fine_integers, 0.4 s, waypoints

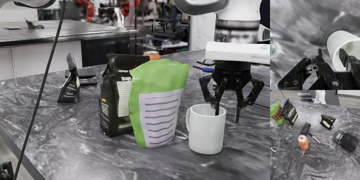R 433 -544 88, -1 1 -100, -49 87 2, 40. Camera -184 -829 354, 70 65 -30, 68 -73 0
43263,-54430,8821,7890,-30298,-261,4020

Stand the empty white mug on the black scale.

43521,-53968,8632,8370,-30291,0,3964
